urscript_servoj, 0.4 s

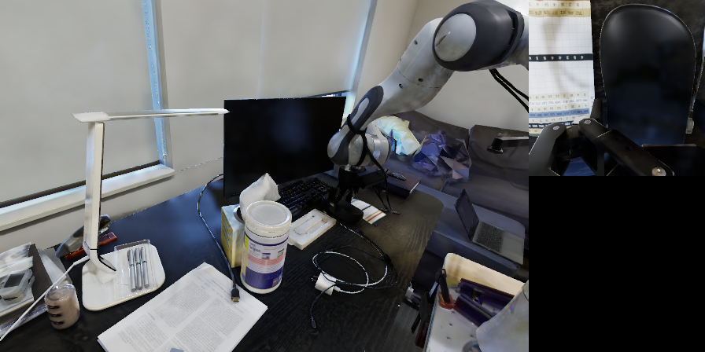R joints -22 39 -11 -116 19 155 -31, 485 -331 27, 1 0 -100, 26 96 0, 84. Camera 236 543 564, 51 -73 -45, -79 -61 9
servoj([-0.3808, 0.6852, -0.1924, -2.0300, 0.3284, 2.7028, -0.5410])
rq_move(13)

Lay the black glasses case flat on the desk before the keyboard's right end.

servoj([-0.3265, 0.5089, -0.2636, -2.0848, 0.2671, 2.5755, -0.4975])
rq_move(16)
